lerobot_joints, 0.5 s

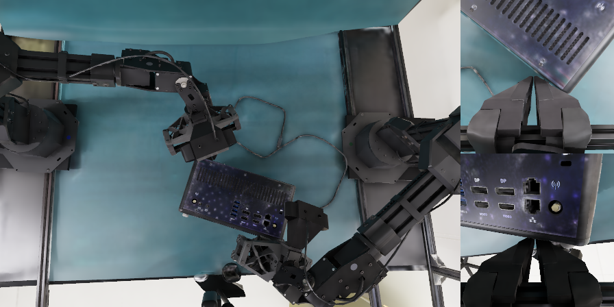R joints 44 13 -4 -22 77 154, -256 -99 183, 21 32 -92, -26 -89 -37, 0. L joints 5 14 0 -34 68 84, -68 -1 181, -49 -24 -84, -39 92 -3, 0. Camera -179 -17 815, 18 -4 -98, 2 -100 4
{"right_j1.pos": 44.2, "right_j2.pos": 13.3, "right_j3.pos": -4.4, "right_j4.pos": -21.7, "right_j5.pos": 77.5, "right_j6.pos": 154.1, "right_grip.pos": 0, "left_j1.pos": 4.9, "left_j2.pos": 14.0, "left_j3.pos": -0.5, "left_j4.pos": -34.2, "left_j5.pos": 68.0, "left_j6.pos": 84.0, "left_grip.pos": 0}

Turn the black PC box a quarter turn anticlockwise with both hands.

{"right_j1.pos": 43.7, "right_j2.pos": 5.1, "right_j3.pos": 6.1, "right_j4.pos": -20.9, "right_j5.pos": 73.2, "right_j6.pos": 138.8, "right_grip.pos": 0, "left_j1.pos": -0.8, "left_j2.pos": 6.9, "left_j3.pos": 10.5, "left_j4.pos": -33.2, "left_j5.pos": 58.7, "left_j6.pos": 73.6, "left_grip.pos": 0}
